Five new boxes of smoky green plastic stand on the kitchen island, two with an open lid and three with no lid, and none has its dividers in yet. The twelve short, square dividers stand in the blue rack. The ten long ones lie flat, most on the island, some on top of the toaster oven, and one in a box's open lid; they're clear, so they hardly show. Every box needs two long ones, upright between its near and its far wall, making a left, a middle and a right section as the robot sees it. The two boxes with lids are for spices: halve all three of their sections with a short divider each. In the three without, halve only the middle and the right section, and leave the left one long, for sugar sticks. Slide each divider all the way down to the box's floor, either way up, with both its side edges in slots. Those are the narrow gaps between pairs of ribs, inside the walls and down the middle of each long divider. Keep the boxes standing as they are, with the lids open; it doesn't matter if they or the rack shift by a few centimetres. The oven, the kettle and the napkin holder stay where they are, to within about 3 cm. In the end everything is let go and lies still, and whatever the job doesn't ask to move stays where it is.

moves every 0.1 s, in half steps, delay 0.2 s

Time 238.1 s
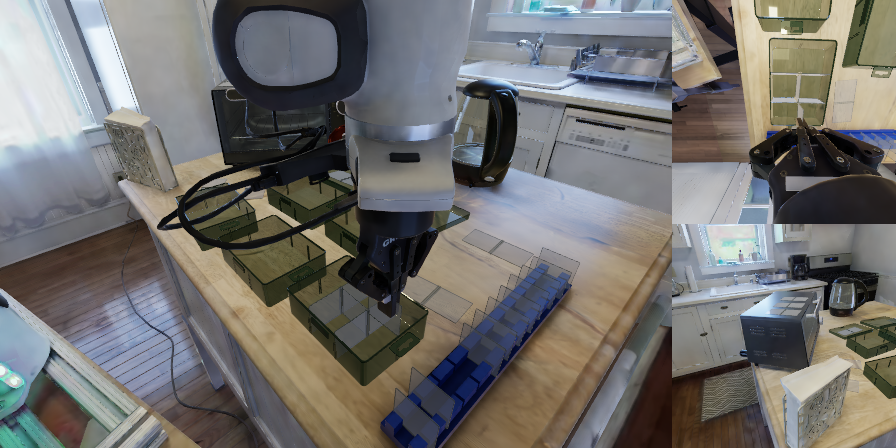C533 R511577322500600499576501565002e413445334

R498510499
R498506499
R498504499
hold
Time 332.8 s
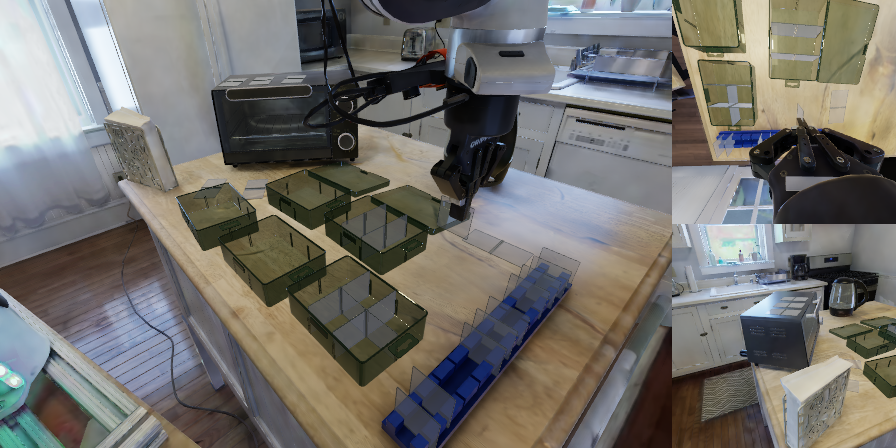C533 R536565355499600503577499564002e426454338

R446512552494508498498
R457508543494506498498
R456508547494506498498
R455508549495506496498
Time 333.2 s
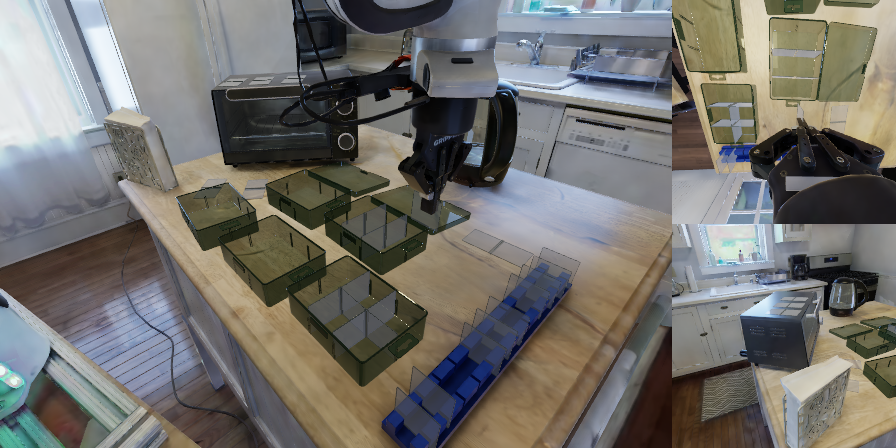C533 R528567363499600503578499563002e422451340

R454510552495506496498
R460508546495506496498
R467508538495506496498
R474508527495506496498
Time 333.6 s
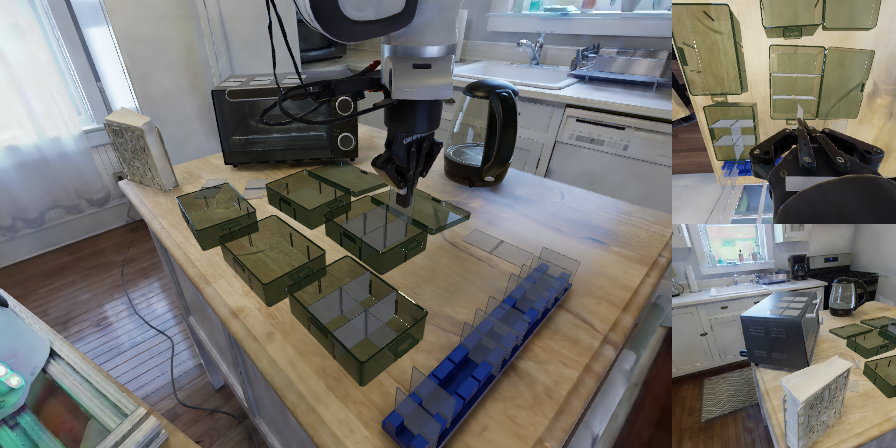C533 R521569372499600503578499562002e419450342

R481506521495506496498
R486506517494504498498
R489502513494504498498
R494502513495504496498
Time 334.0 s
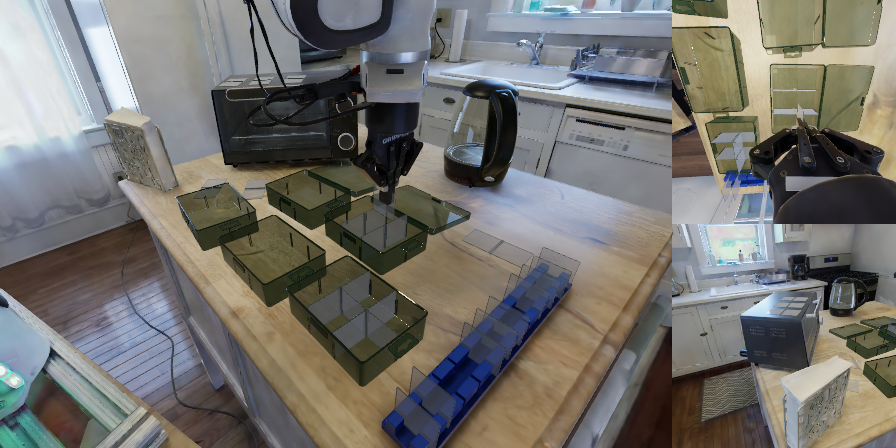C533 R516571377499600503579499561002e417449343

R496500511495504496498
R497500510495504496498
R497500510495504496498
R498500508495504496498
